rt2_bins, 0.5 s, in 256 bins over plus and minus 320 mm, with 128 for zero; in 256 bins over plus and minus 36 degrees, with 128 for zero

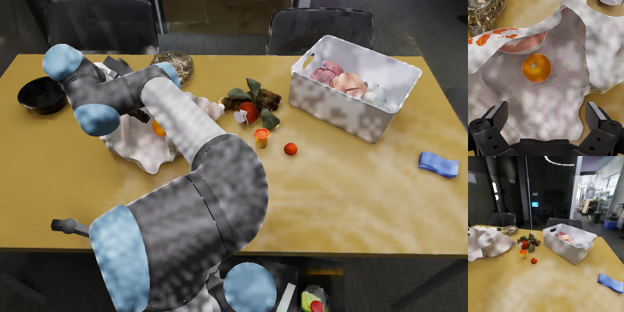R 401 389 212, 45 -16 -88, -47 -88 -8, 85. Camera -214 -2 852, 61 10 -78, 16 -99 -1

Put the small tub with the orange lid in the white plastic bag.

0 139 104 136 126 138 152 0
